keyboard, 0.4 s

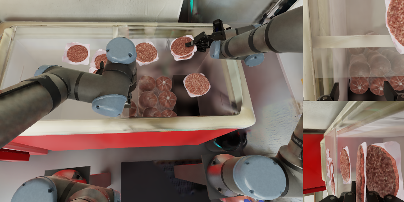R 235 708 570, -93 36 -1, 36 93 0, 11. L -48 682 279, 0 100 1, -5 -1 100, 70. Camera 722, 7 93 36, 100 -7 0

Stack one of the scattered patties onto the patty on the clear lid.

R> f4 l7 z15 L> x1
